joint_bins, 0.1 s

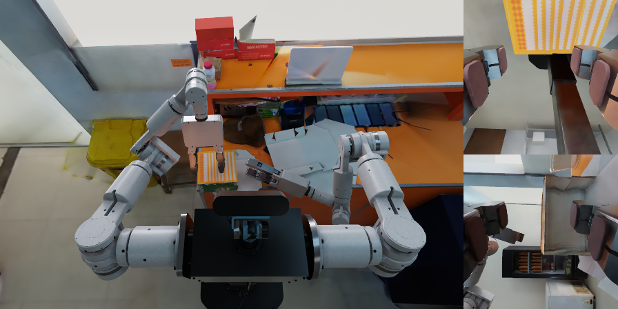R joints -19 87 81 103 108 111 -120, 417 -31 127, 42 91 0, 0 -1 -100, 101. L joints -156 -101 136 -83 -74 133 -87, 375 155 196, -31 0 -95, 1 -100 -1, 102. Camera -125 28 1280, 47 2 -88, 0 -100 -2

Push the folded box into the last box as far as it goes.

done
